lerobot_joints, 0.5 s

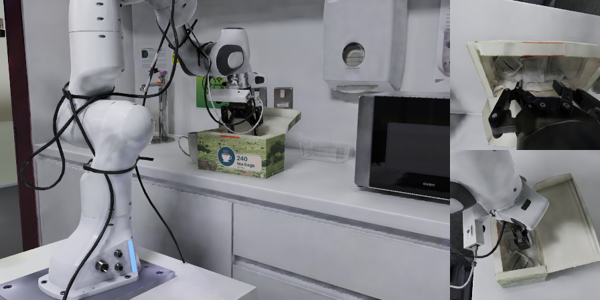R joints 5 -1 -1 -128 3 140 -7, 574 49 108, 21 4 -98, -15 99 0, 79. Camera -584 -825 321, 76 63 -18, 64 -77 0
{"j1.pos": 5.5, "j2.pos": -1.3, "j3.pos": -1.2, "j4.pos": -128.5, "j5.pos": 3.4, "j6.pos": 140.1, "j7.pos": -7.0, "grip.pos": 90}

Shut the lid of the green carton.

{"j1.pos": 9.3, "j2.pos": -2.1, "j3.pos": 5.1, "j4.pos": -119.6, "j5.pos": -17.7, "j6.pos": 128.8, "j7.pos": 11.2, "grip.pos": 94}
